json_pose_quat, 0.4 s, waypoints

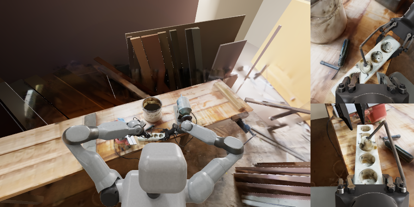R 455 -38 22, 1 75 -67, 100 0 1, 62. L 431 58 110, 28 -29 -91, -70 -71 1, 41. Camera -85 -23 1144, 65 2 -76, 0 -100 -2
{"right": {"position": [0.455, -0.038, 0.022], "rotation": [0.287, -0.645, -0.645, -0.291], "gripper": 0.062}, "left": {"position": [0.431, 0.058, 0.110], "rotation": [0.085, 0.905, -0.369, 0.191], "gripper": 0.041}}

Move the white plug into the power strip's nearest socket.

{"right": {"position": [0.455, -0.037, 0.022], "gripper": 0.022}, "left": {"position": [0.434, 0.056, 0.113], "rotation": [0.083, 0.902, -0.374, 0.197], "gripper": 0.042}}
